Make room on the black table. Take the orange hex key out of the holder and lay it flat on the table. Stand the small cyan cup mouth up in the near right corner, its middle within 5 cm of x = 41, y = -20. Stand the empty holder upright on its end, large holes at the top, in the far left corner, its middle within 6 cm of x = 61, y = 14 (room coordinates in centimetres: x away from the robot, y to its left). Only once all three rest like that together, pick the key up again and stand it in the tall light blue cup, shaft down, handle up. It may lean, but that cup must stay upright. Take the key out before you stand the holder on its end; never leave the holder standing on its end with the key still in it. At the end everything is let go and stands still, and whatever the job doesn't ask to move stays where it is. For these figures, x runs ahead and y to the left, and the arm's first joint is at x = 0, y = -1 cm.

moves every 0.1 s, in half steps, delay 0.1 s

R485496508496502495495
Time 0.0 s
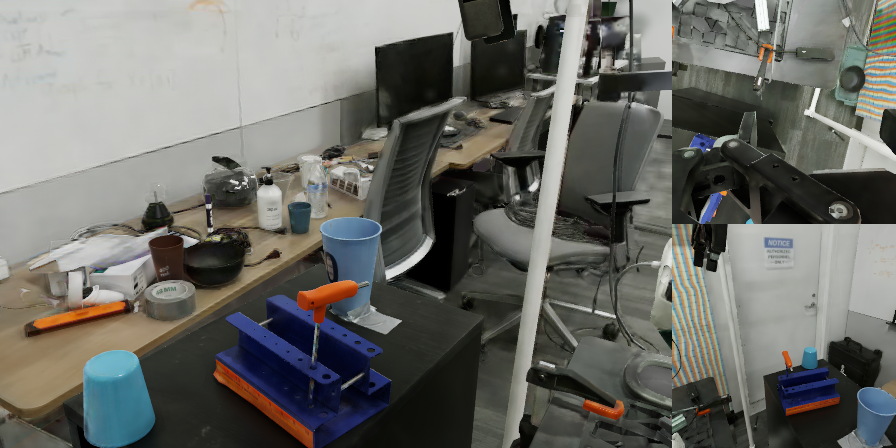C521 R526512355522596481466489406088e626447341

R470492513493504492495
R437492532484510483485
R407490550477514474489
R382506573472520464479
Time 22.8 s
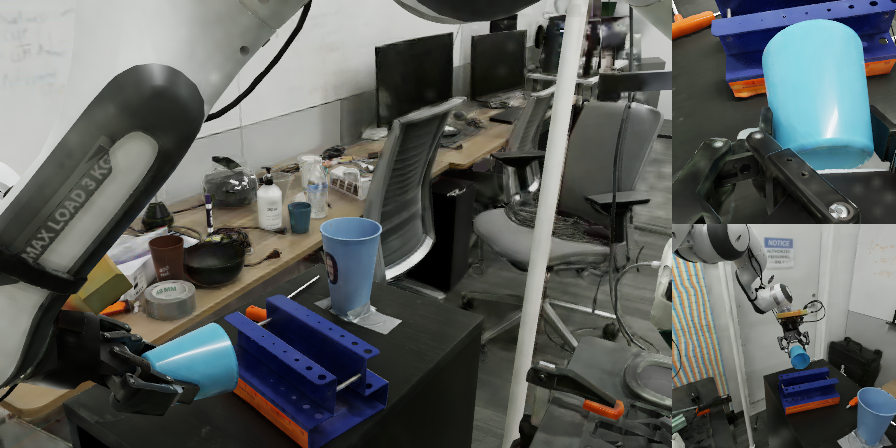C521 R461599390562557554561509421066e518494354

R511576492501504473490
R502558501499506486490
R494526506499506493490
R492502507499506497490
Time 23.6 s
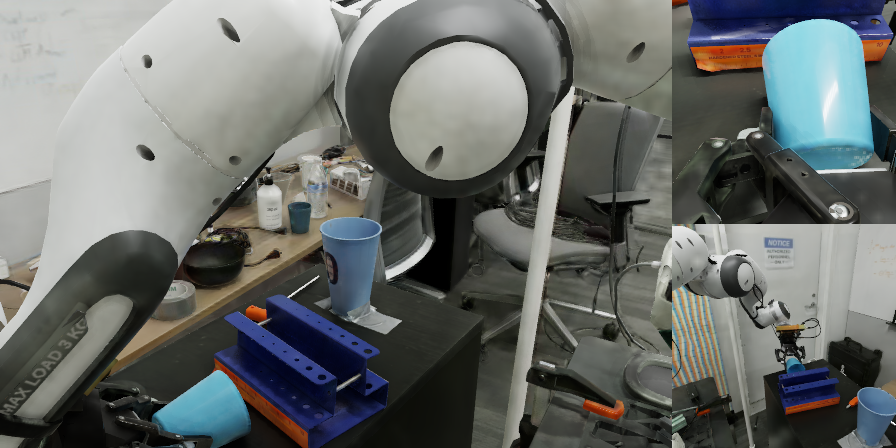C521 R463612387569547555562500422066e513515352

R502498508499504497522
R503498506499504497516
R503498504498502499507
hold
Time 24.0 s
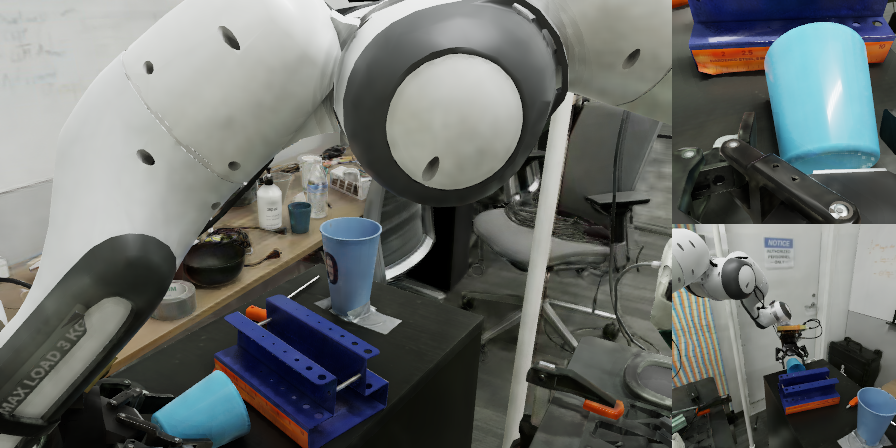C521 R463612388570546554561500421088e513516352

R502498496
R501498494
R501498494
R502498496
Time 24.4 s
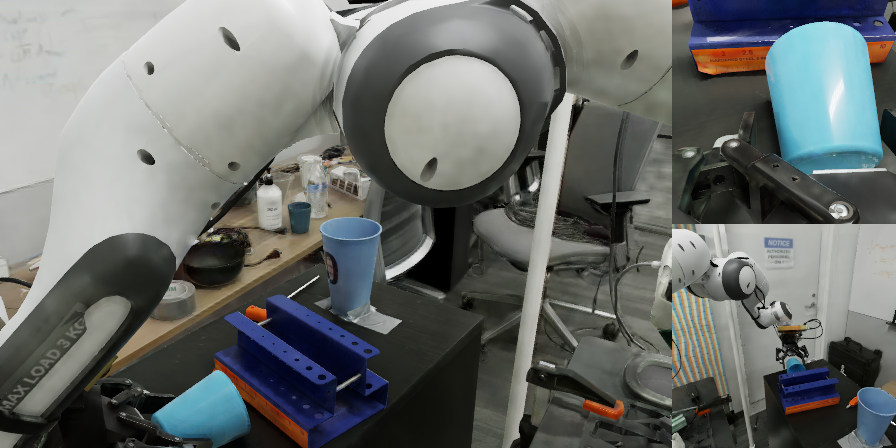C521 R463613388570547554561499421087e513517353

hold
R502496501
R501496503
R501496503
R501496503
R498470495496500503500
R496442486489500503500
R496432478468500508500
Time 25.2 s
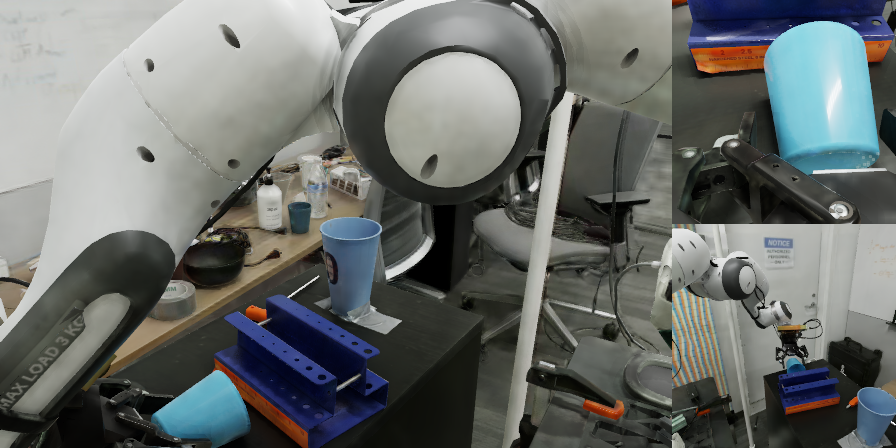C521 R462612388570547553561499421087e513515353

R500430470449498514500
R505440466435500524500
R509450466429500530500
R514456465428500536500
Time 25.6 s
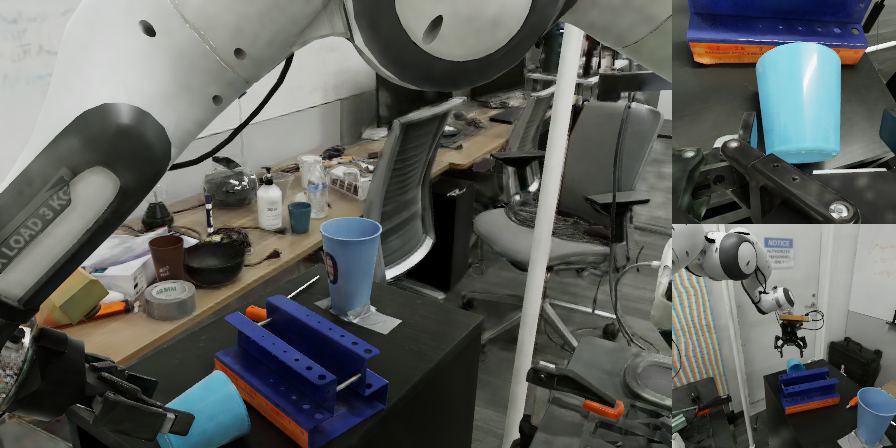C521 R459602383566563541561485422087e516500358

R518462462433502541500
R519470465438504548500
R517476468444506554500
R519484485452508560500
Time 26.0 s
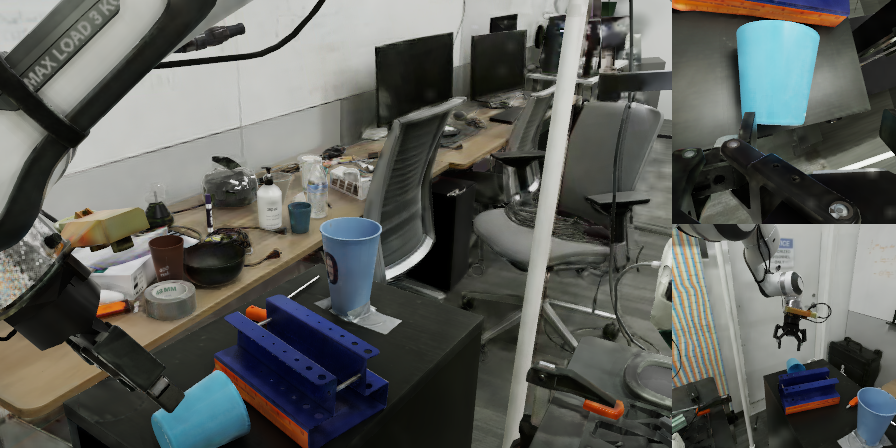C521 R458597379554582517563473427087e524481368

R522490498459512564500
R531504526472516569500
R541514547481520569500
R553526562494520562500
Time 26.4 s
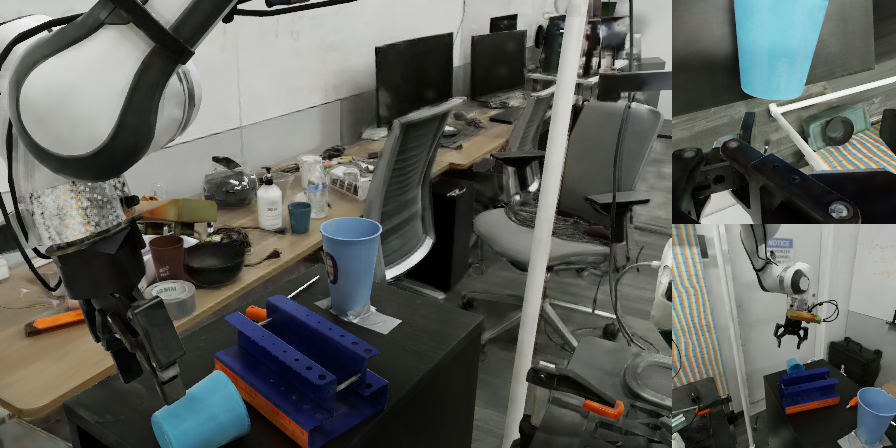C521 R456595377527596493567476430087e538465376

R561530569502520556500
R555526559507516542500
R544518544508512532500
R524504527507506522500
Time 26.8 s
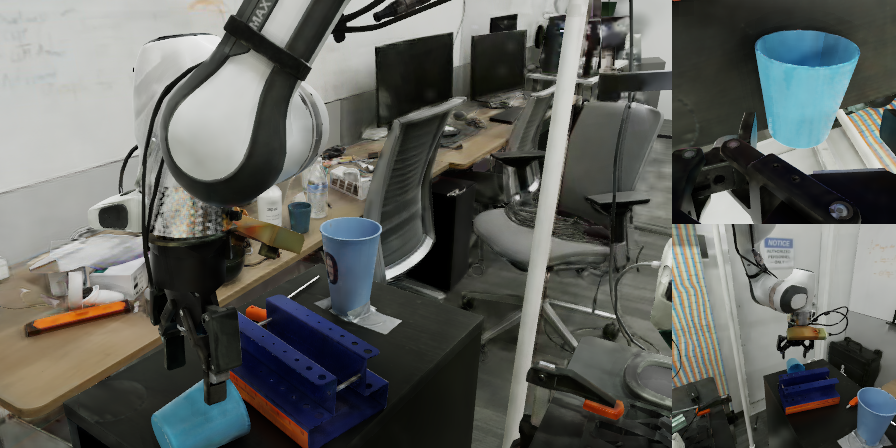C521 R464602387497599489563493422087e549457380

R509494514504504514500
R500488509501502510500
R494488508502500508500
R493488510502500508500
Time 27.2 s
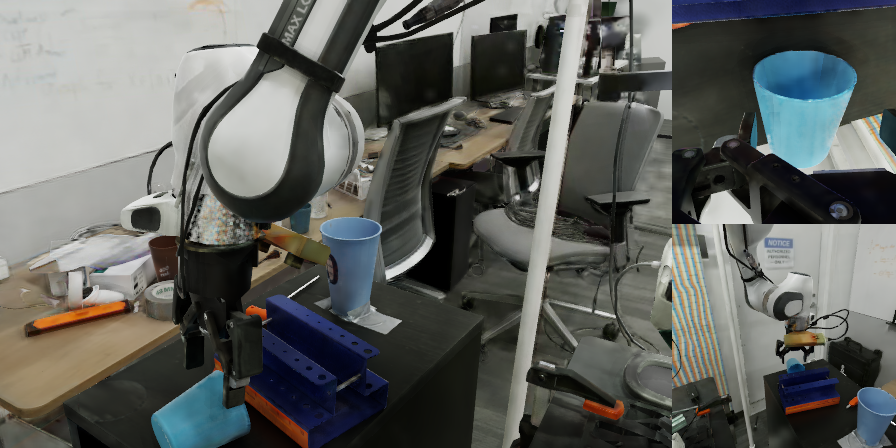C521 R467603389492599490561497421087e551455380

R494490511503500506500
R497494510
R499496506
R500498504
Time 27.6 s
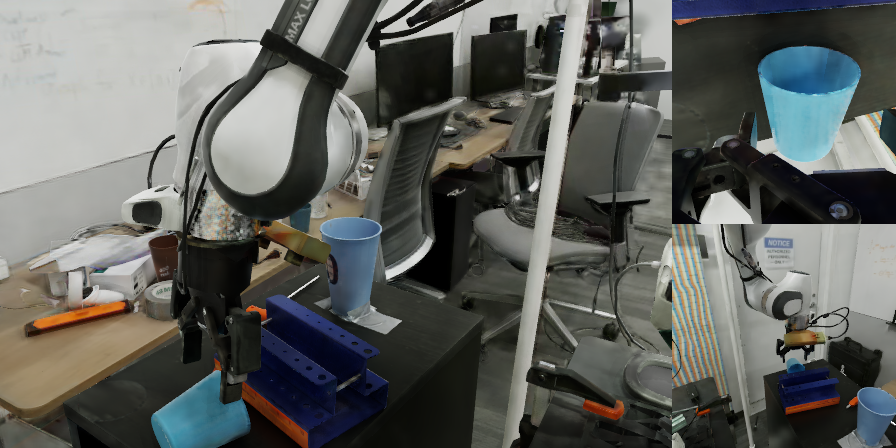C521 R466602389489599491561500421087e552455379

R500500504
hold
R501502503
hold
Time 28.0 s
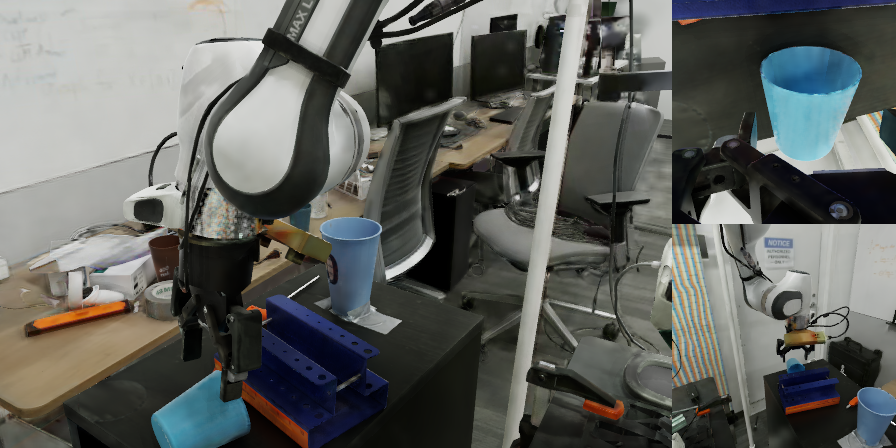C521 R466601390489599492561500421087e552455379

hold
hold
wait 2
R496524495500498500500
R494546494500496500500
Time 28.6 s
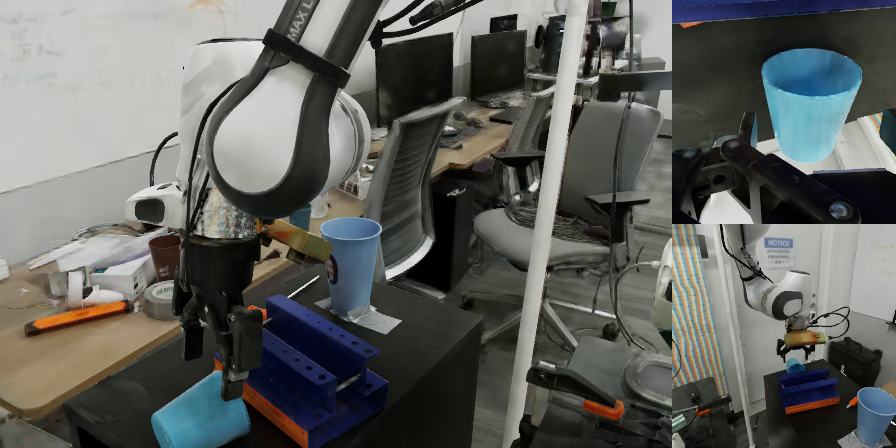C521 R466601390489599492561500421087e552455379

R490566493
R488580493
R487574495
R483562498
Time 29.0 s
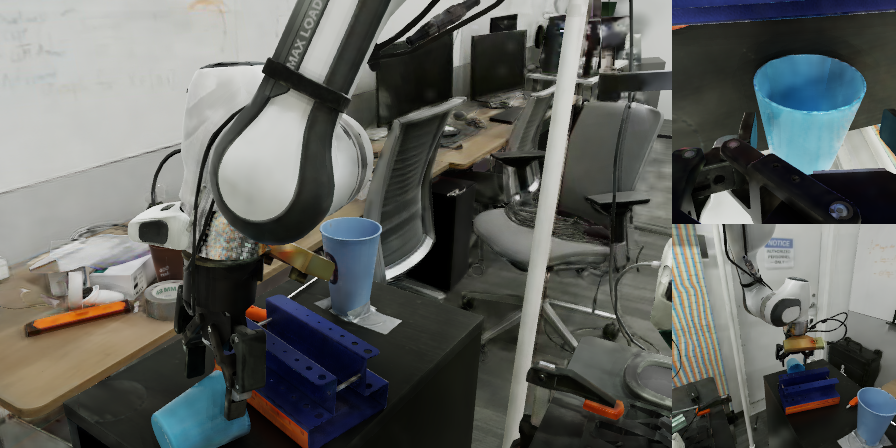C521 R467608389489599492562500421087e549457380

R481542501
R480526503
R480518503
R482514504
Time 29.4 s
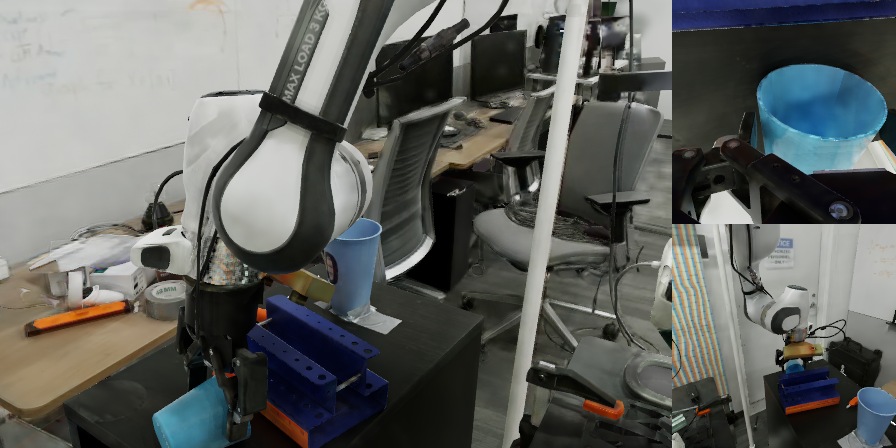C521 R467613388489599491562500422087e545461382

R486514501500500500460
R491512500498502499460
R496510498498502499460
R498504499498502499460
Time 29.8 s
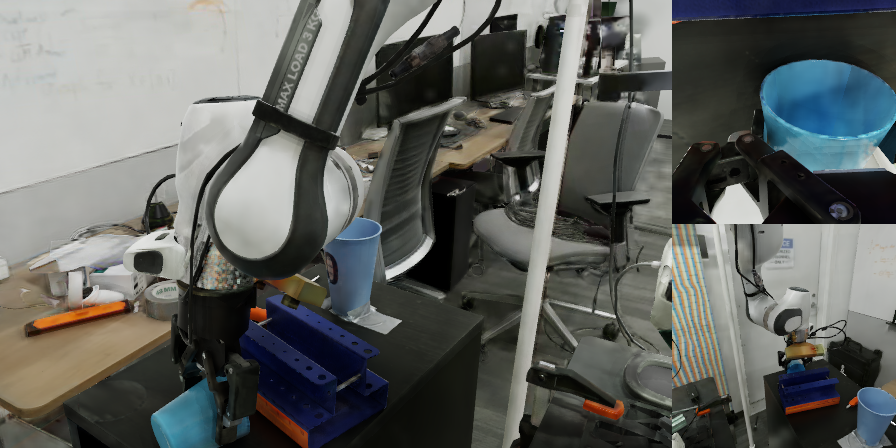C521 R465614389489599492563500422074e544462383

R501504498498500499460
R504506497498500499460
R504482497498500499460
R505458498
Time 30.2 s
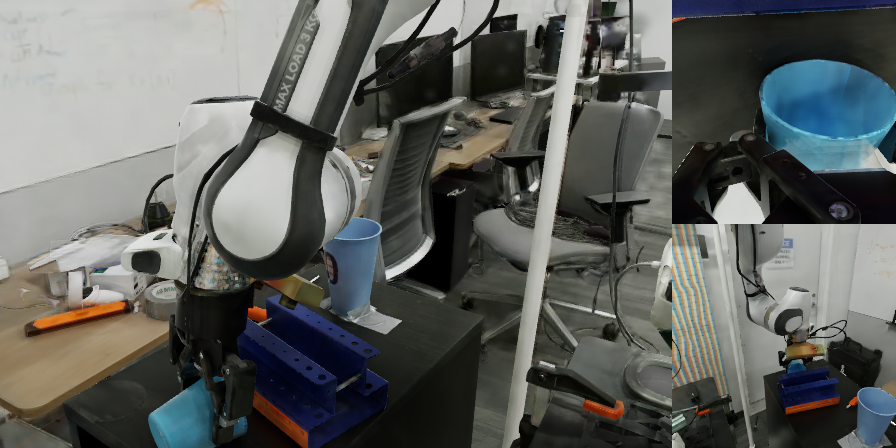C521 R464614389489599492563501422073e544462383

R505430498
R506404497
R511412497
R515430497
R522454493
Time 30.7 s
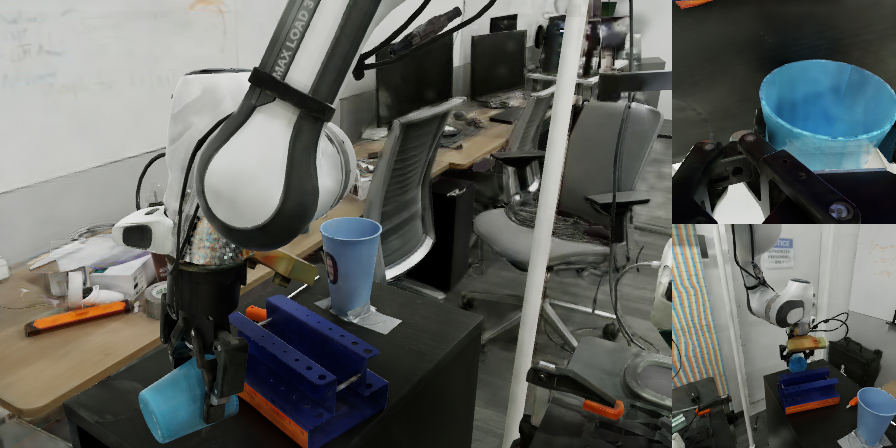C521 R462607390488599492563501422073e547459382

R525472491
R523480492
R514484496
R507488499
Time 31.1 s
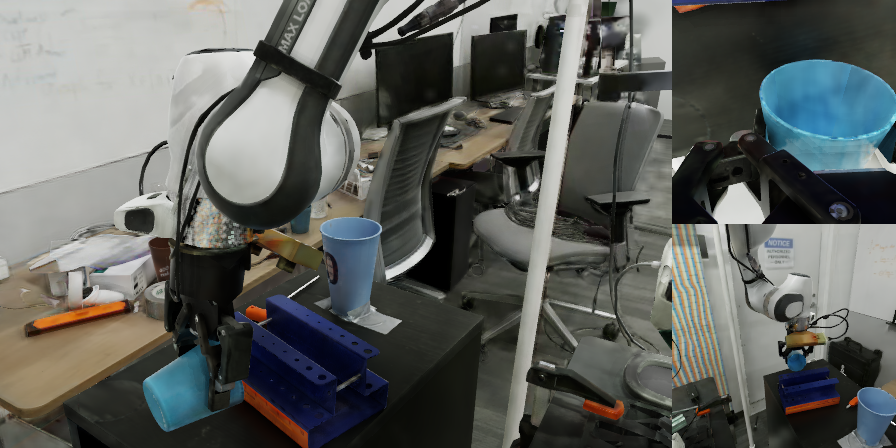C521 R464603389489599491562500422073e550456381

R500494500
hold
R496502503
R496504503
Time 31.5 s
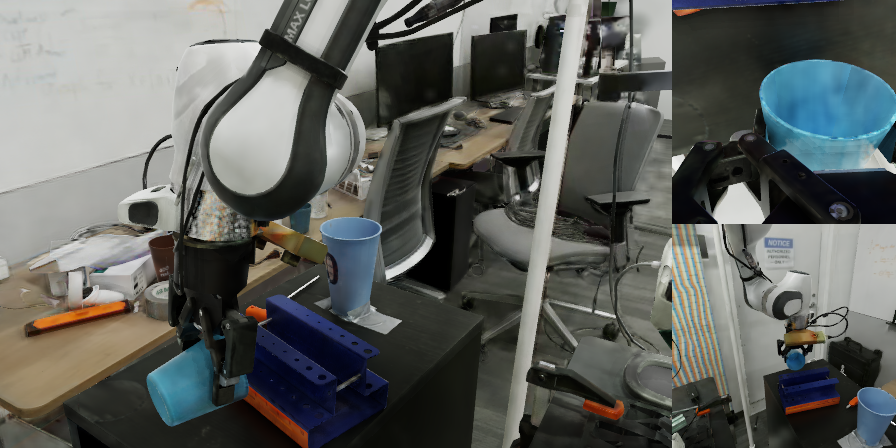C521 R465602389489599491562500422073e552455380

R496504503
R496504500
R496504500
R496504500
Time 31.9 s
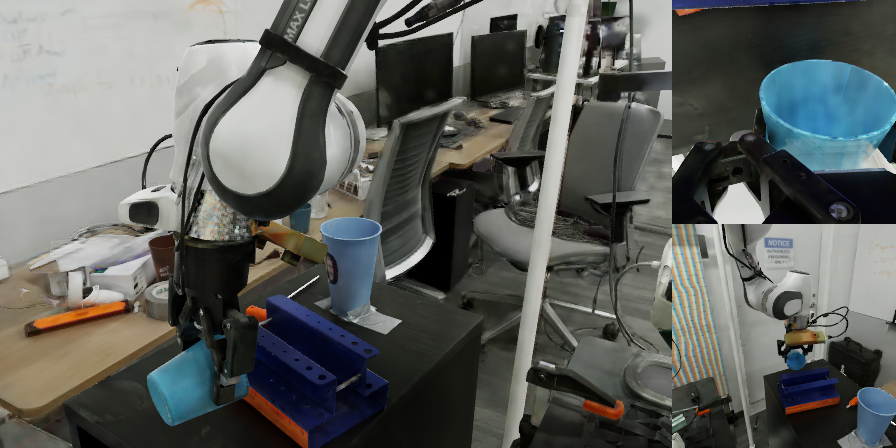C521 R465602389489599491563500422073e552455379

R496504500
R496504500
R508482502502498496490
R520462501504496493490
R547422505507492483490
R569386510510488478490
R597360518515482472490
R618348525522480468490
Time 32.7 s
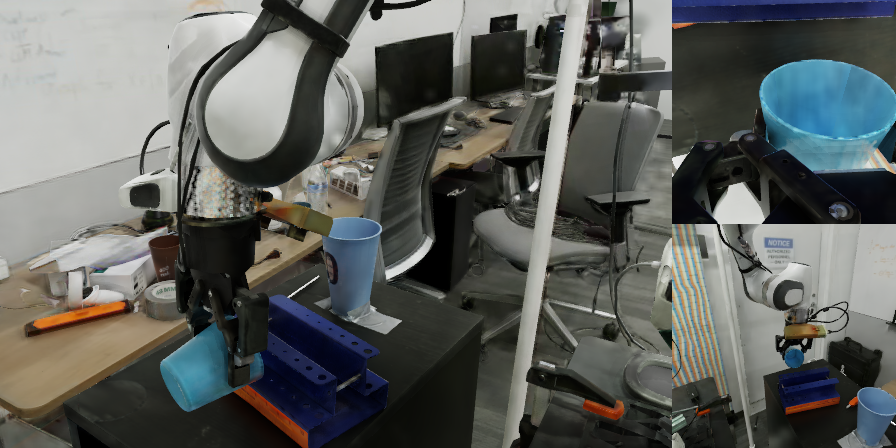C521 R469597389496599490565495424073e555452377

R646366537526476464490
R663390547530474462490
R675434562533474459490
R679470576536472458490
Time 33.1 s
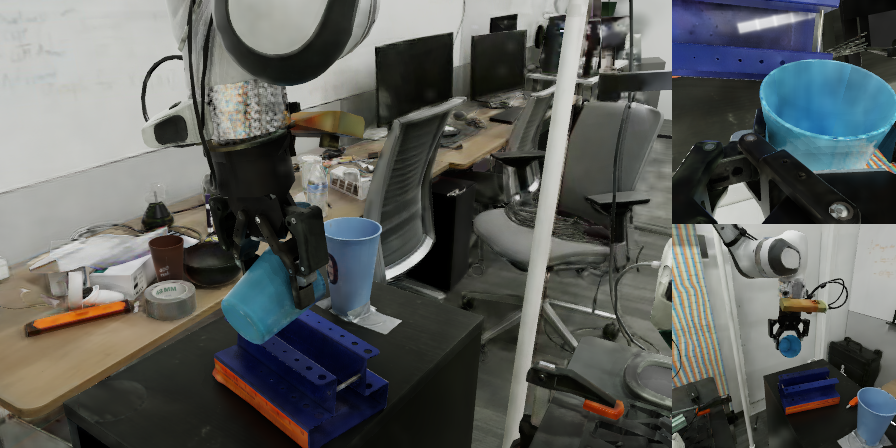C521 R489576393518598502573488433073e571443366

R675498587541472458490
R669512595542470459490
R659514606547470464490
R650510614549468467490
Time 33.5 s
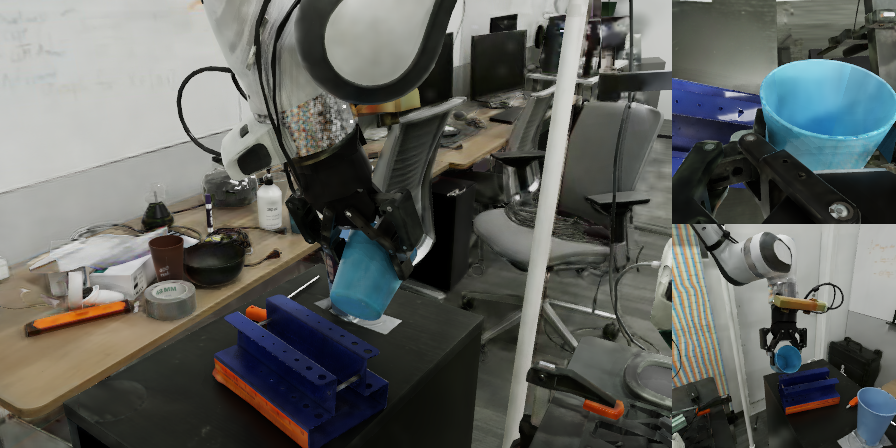C521 R514575405538589523580481442073e578441362

R637508626554466472490
R625506631556462476490
R603508635558458481490
R583514633558454486490
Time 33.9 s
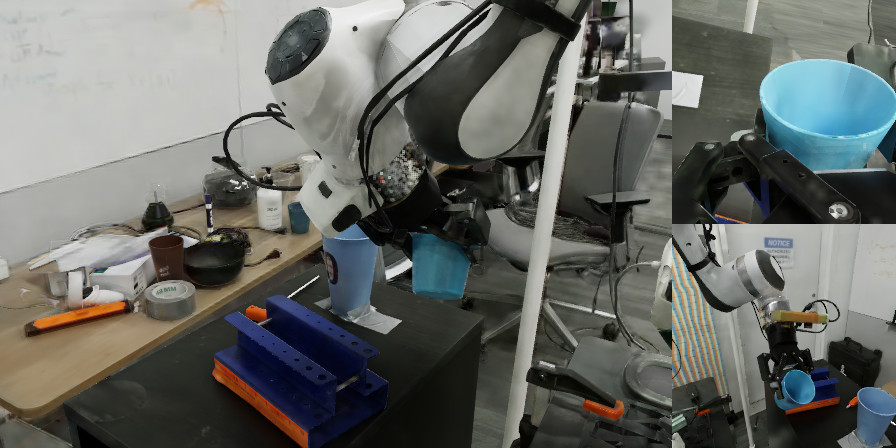C521 R533578421546574549585479452073e579441363

R551526625556450494490
R527538619553448499490
R497556603546444507490
R476572591543440512490
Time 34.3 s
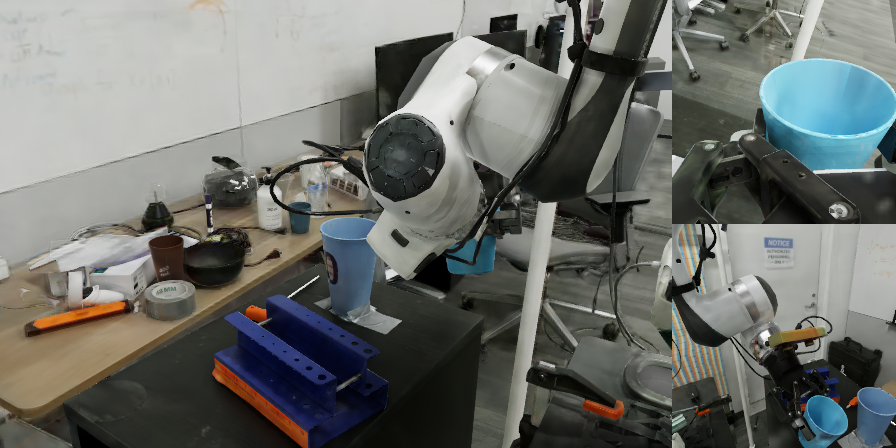C521 R544578442535551579594483469073e577442368

R453594570535440519490
R438614553531438523490
R444630529518452521490
R453642516508466518490e378630616
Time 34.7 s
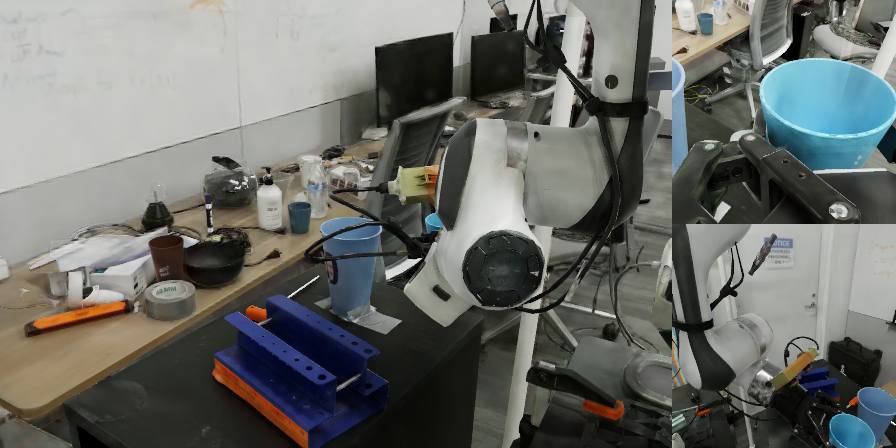C521 R540587456502530595600492500073e563451384

R466624504501480514490e404614589
R475602500499490511490
R484570500497494510490
R487542500496496507490
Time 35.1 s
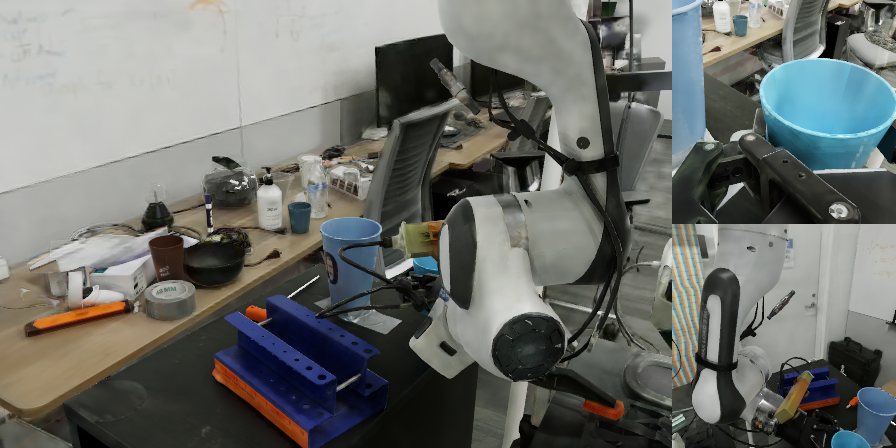C521 R537601457492526596599495510072e550464395

R489524499496496507490
R491516495496496507490
R494514494496496507515
R495514493496496507515
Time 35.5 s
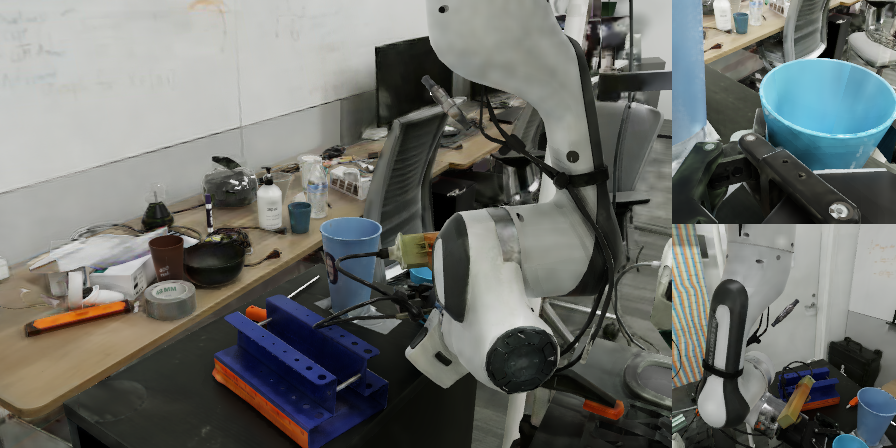C521 R536605458492526596599495510072e548468398

R498514495496496507515
R500512496497498505510
R501508498
R503506499
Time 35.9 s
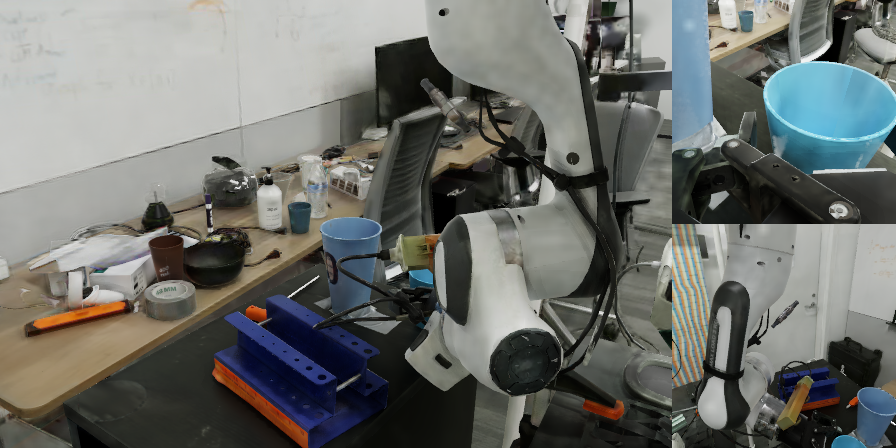C521 R535606457490527596599498511087e547468398

R503504499
R504504500
hold
hold
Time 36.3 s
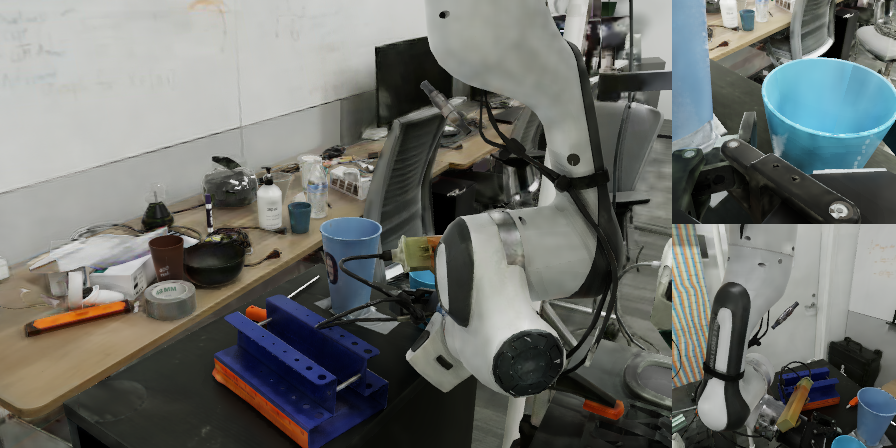C521 R535606457489527596599499512087e547468398

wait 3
R503484474
R506468451
R520432429498506499500
R529394416499514502500
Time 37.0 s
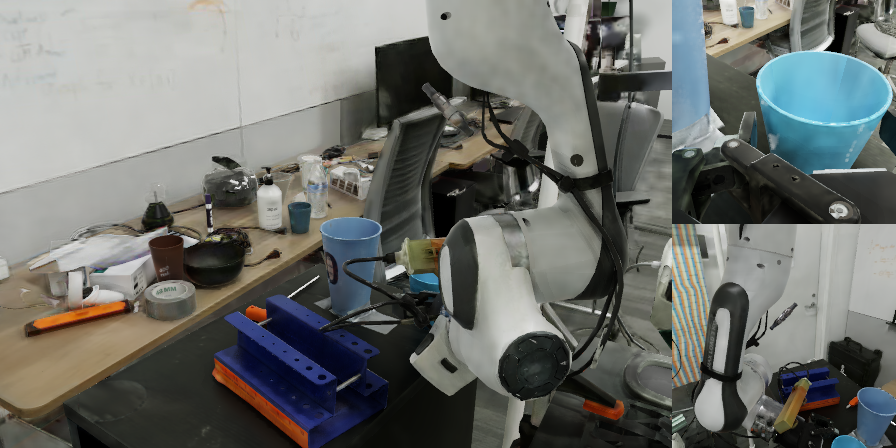C521 R536607455489528595599499511087e548467397

R557392428494534508494
R583406442487550511494
R595434451482562517490
R595454451478568520495
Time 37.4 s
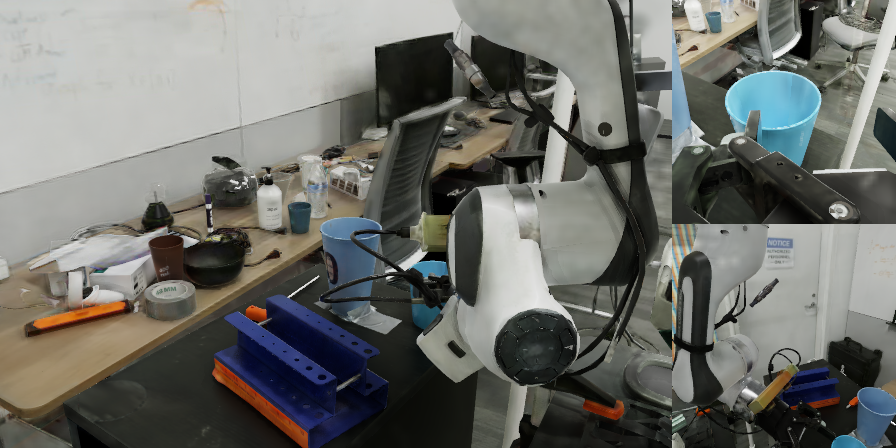C521 R545596446505530595600502494081e554457388

R581470442478570524492
R567480434478570529500
R549486426478568533492
R534490420478568536495
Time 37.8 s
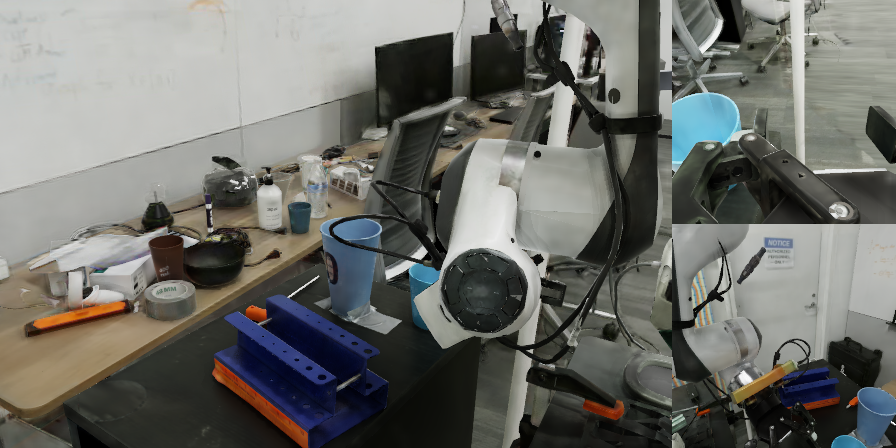C521 R558593438534541585590511458072e563450381

R513492416480568541492
R498494415482566542500
R476496414484564546493
R461498416485564549500
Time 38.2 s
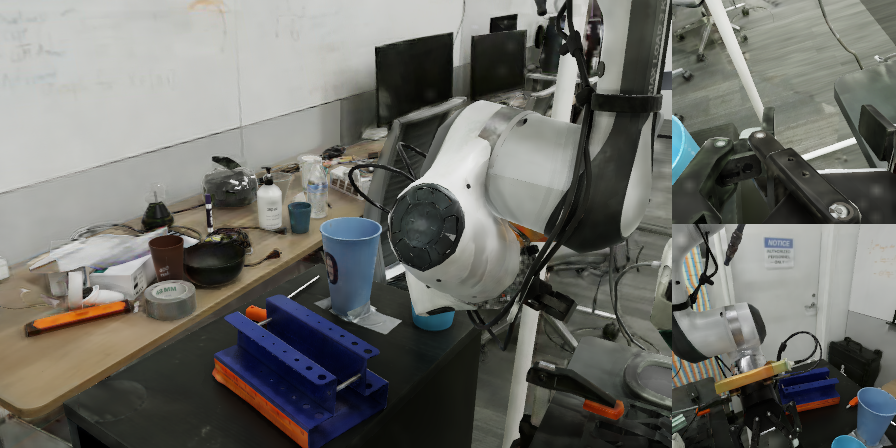C521 R563594426553555565567520429063e569445375

R443498420487564550491
R432498425489564551495
R416496432489562553493
R404494437491562554500
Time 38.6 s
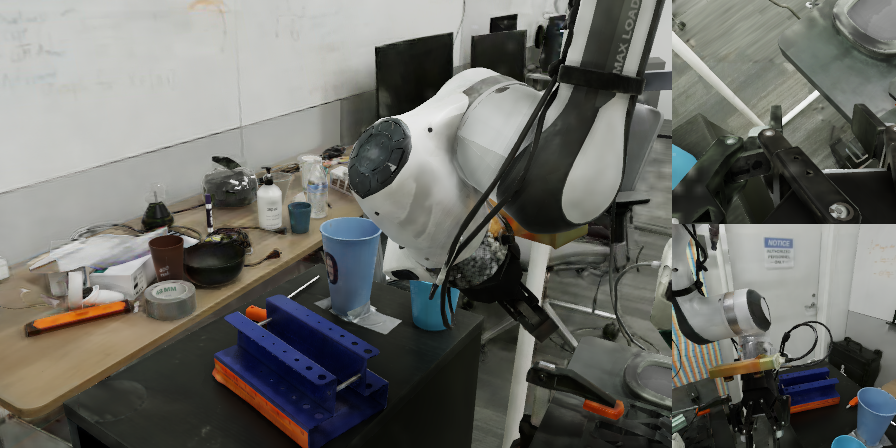C521 R559594416558568545539525412054e573443371

R393488445493562555500
R387484453496560554500
R378478462496560554500
R371476469497560555500
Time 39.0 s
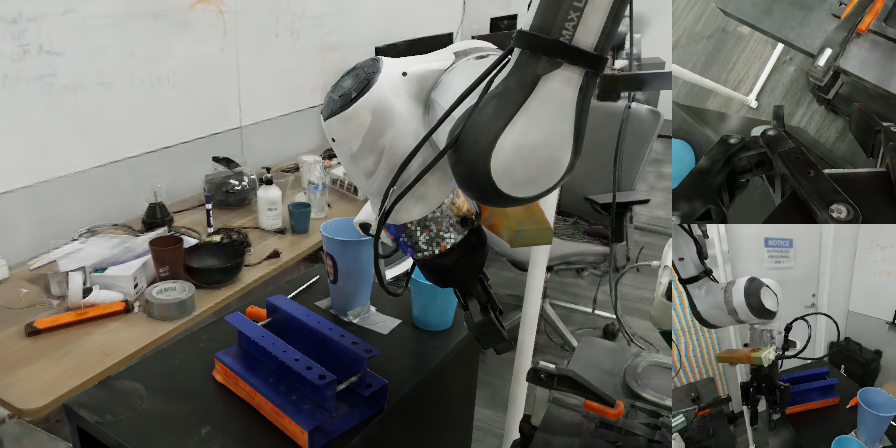C521 R547595407550583524502527404052e577442367

R365476480497560555500
R365476489499560556500
R366480501500560555500
R367484510500562555500
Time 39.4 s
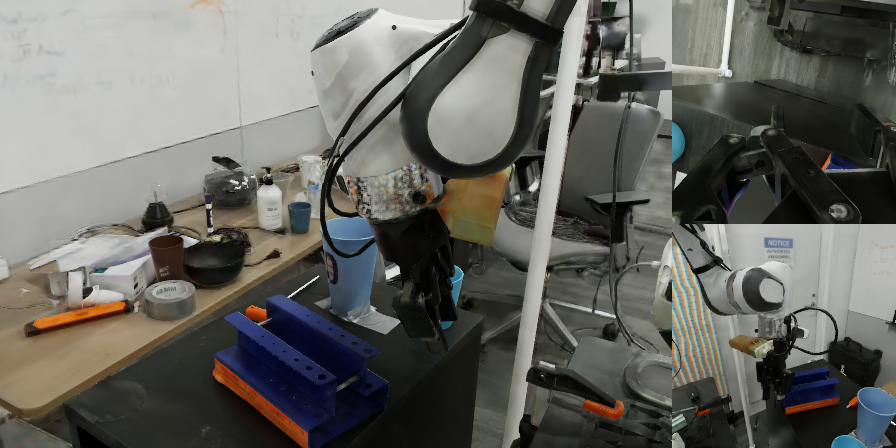C521 R528593402530595508462520410052e579441365

R373490520499558552500
R381498527500556547500
R403502525500544538500
R420506523499534531500
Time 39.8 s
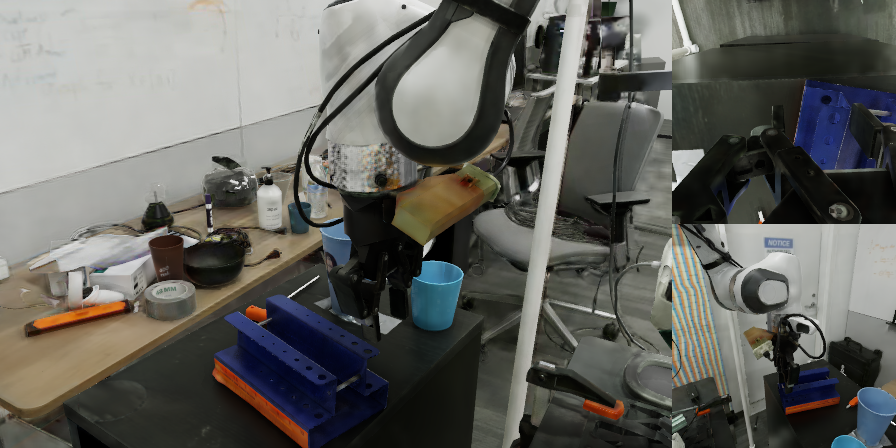C521 R513592404508600503434508425052e578441366

R444504515499522520500
R460500510500512513500
R468496508500506509500
R471494507500504509500
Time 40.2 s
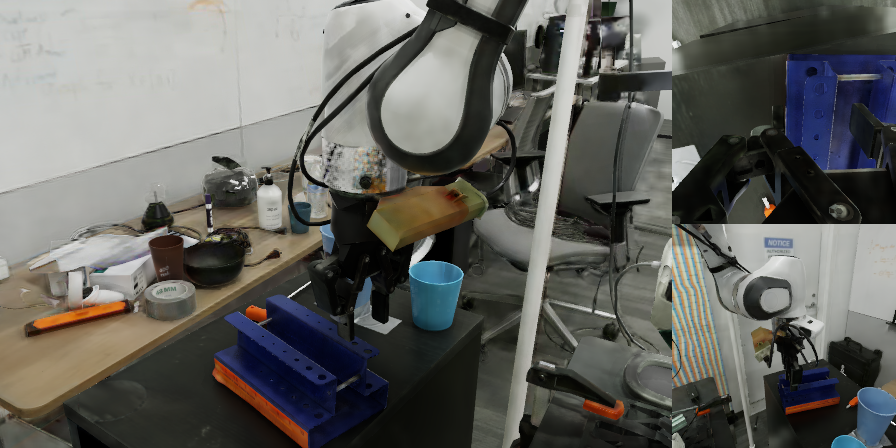C521 R508593406501600503426503433052e576442369

R474492506501502507500
R476492507501502507500
R479494505
R486496501
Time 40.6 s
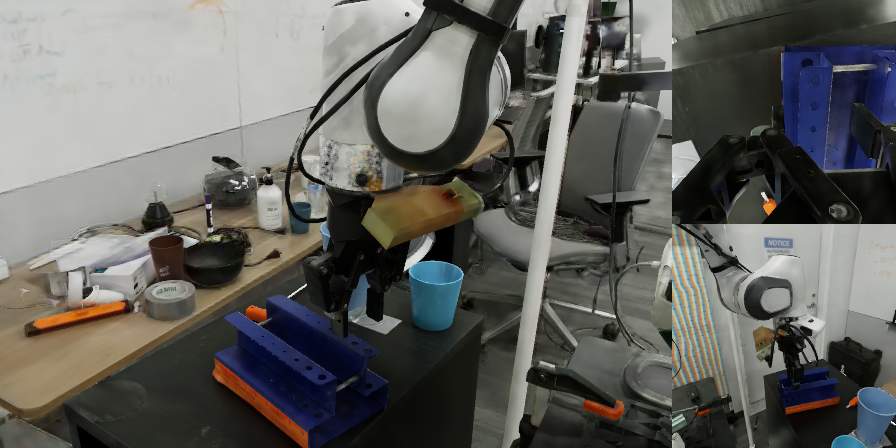C521 R505593406499600503425501434052e575442369

R492500498
R497500496
R499500497
R499500497
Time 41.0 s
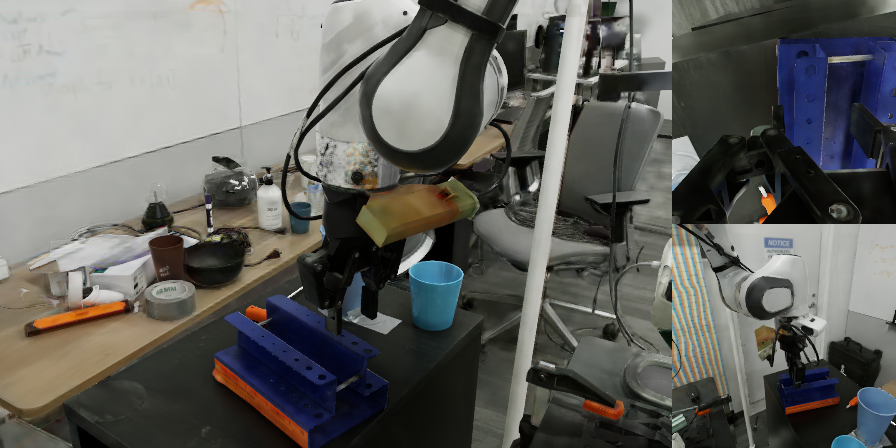C521 R504593407498600503424500434052e575442370

hold
hold
hold
hold
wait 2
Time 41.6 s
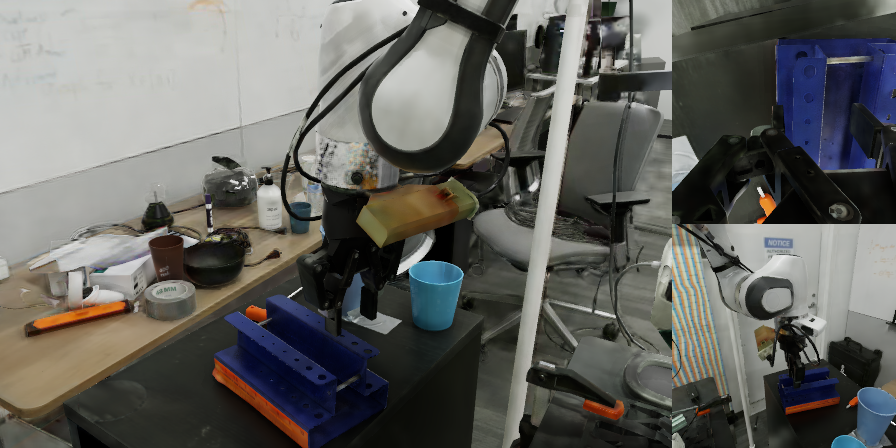C521 R504593407498600503425500434052e575443370

R499524502
R500550504
R500562504
R503566506
R502548508
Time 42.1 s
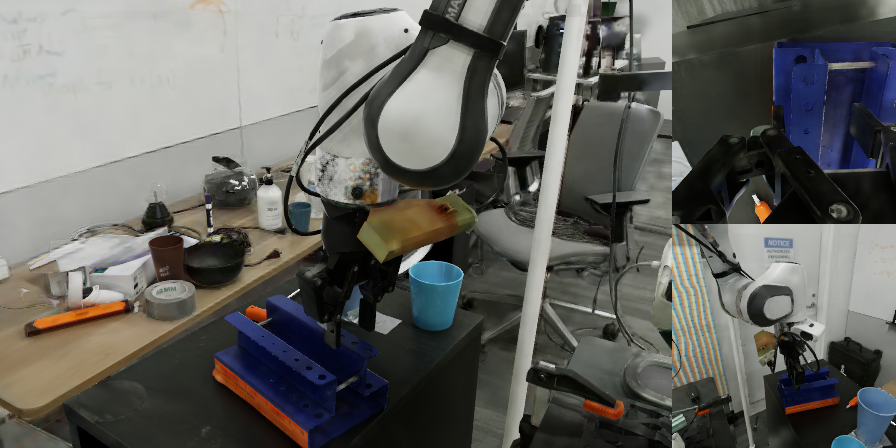C521 R504597406497600503426500433052e572444373

R500528509
R498512508
R498504508
R501502507503502499460
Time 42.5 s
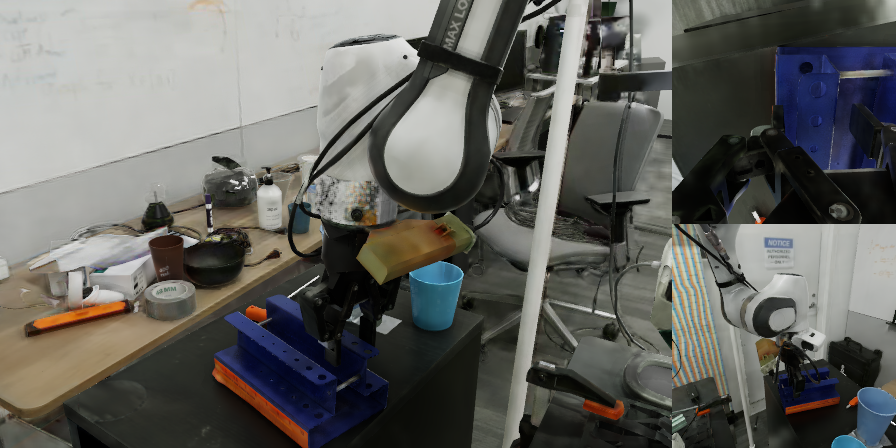C521 R504602407497600502426499433052e568446378

R503502504500500500460
R504504502500500500460
R502504501500500500461
R502504501500500500470
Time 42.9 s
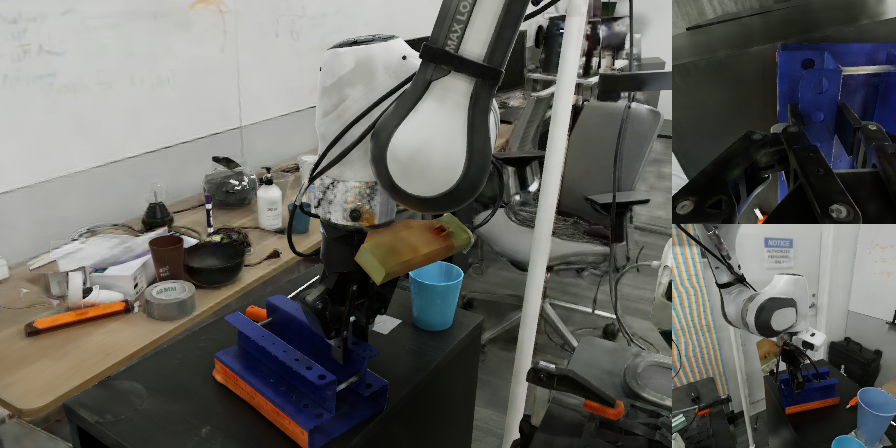C521 R504602407498600503425500433028e568446378

R503504499500500500473
R499496502496500495473
R497486505490500493473
R491470513480500482490
R482452520470500475490
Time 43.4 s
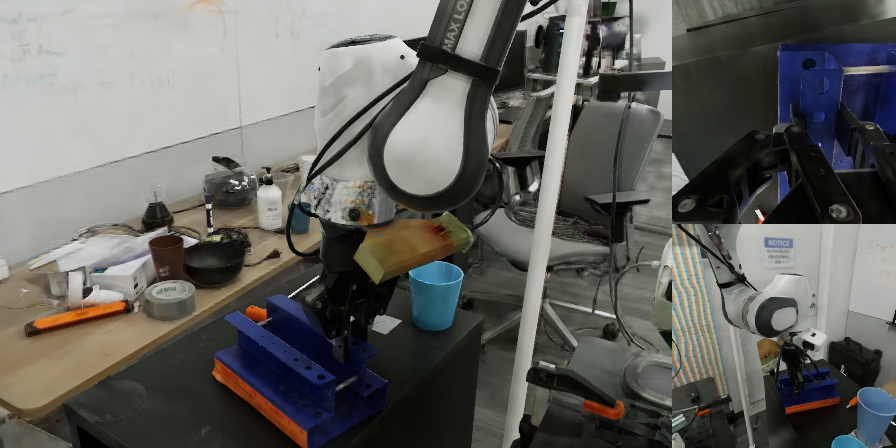C521 R504602407499600501425500434027e568447378

R472434531462498468490
R463424535457498466490
R455420537452498463490
R446420537447498463490
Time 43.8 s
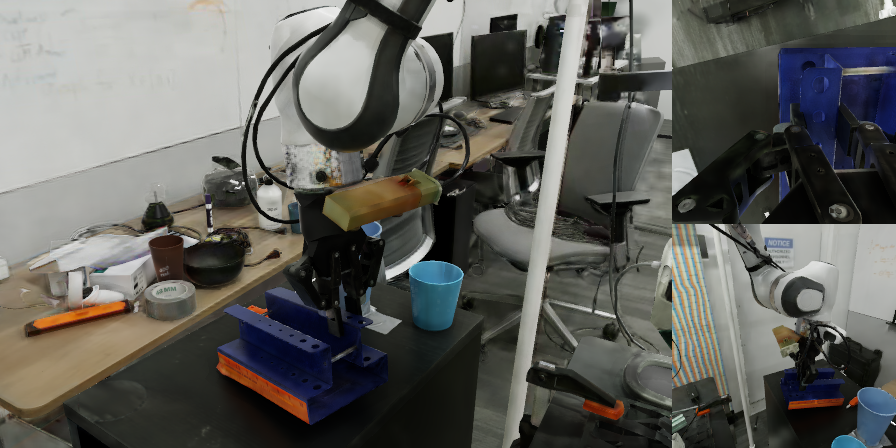C521 R502595412516598487424503435027e566448381

R440420536446498464490
R435420536446498466490
R435414533448498470490
R436408531449498473490
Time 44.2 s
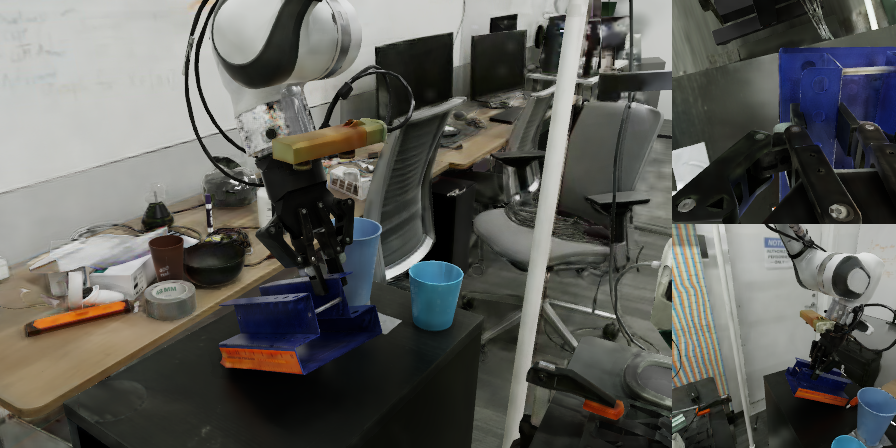C521 R498586419534588468425506434027e559456392

R441410525457498479490
R448414517463498485490
R459430505470498493490
R470442493477498497490
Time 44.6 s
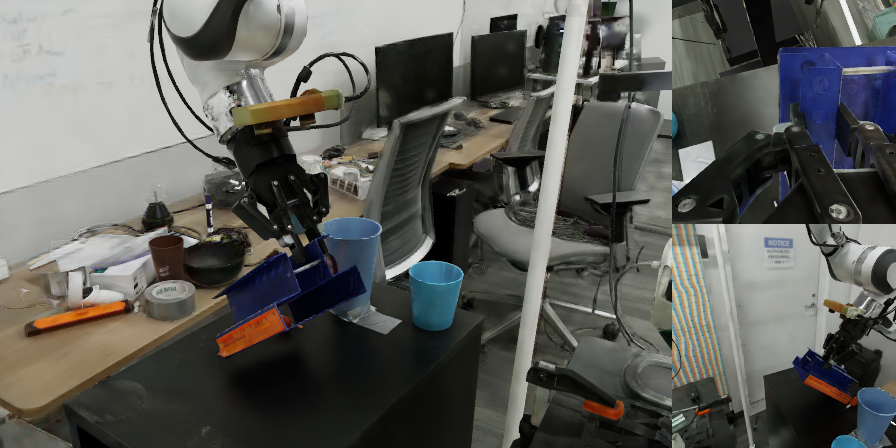C521 R492579425545578455425506434027e551468401

R478450481481498501490
R484452475483496502490
R487450473485496503490
R489448474485496503490
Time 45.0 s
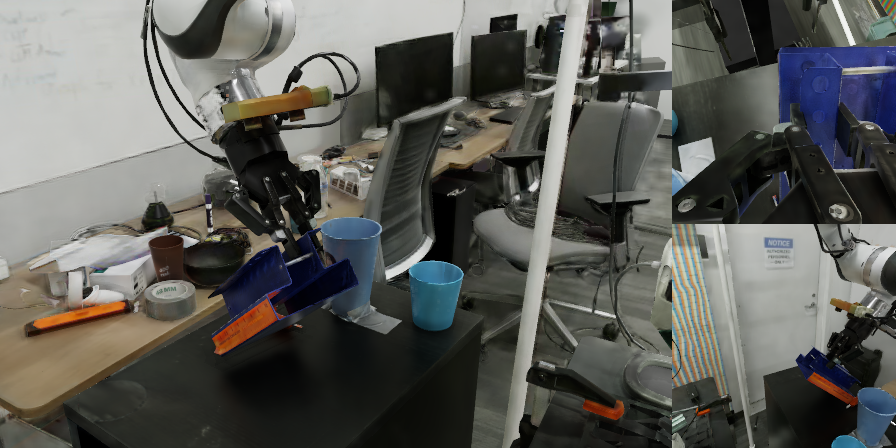C521 R490578427546575453425505435027e549472404

R492454477487498502490
R498466483492498502490
R505480491
R509492496
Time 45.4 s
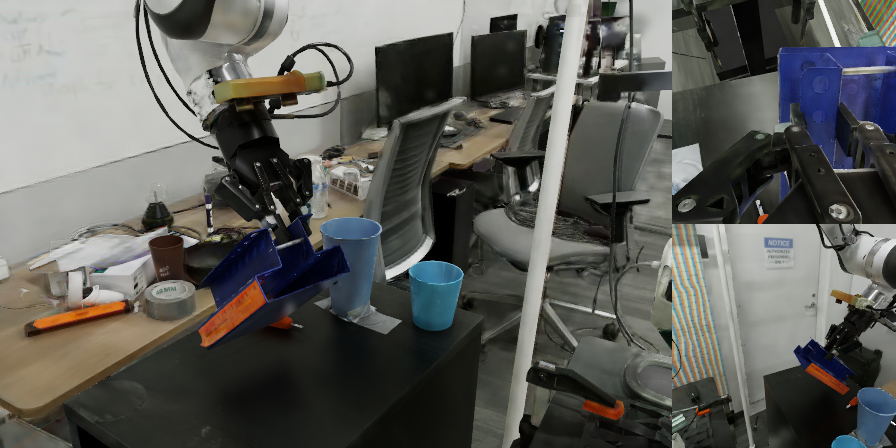C521 R488573424545574450425501434027e549472403

R510496499
R510500499
R507500499
R508500498
